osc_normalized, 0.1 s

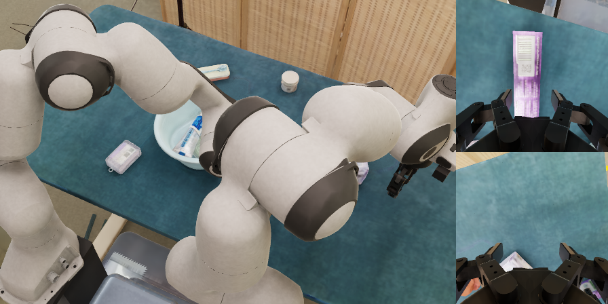R 441 -481 204, 0 -1 -100, -97 26 0, 85. L 304 -173 55, -1 2 -100, -23 97 2, 60. Camera -314 -382 1256, 51 24 -82, 42 -91 0

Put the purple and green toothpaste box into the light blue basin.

[0.000, 0.000, 0.000, 0.000, 0.000, 0.000, -0.99, 0.001, 0.000, 0.003, 0.000, 0.000, 0.000, -0.41]
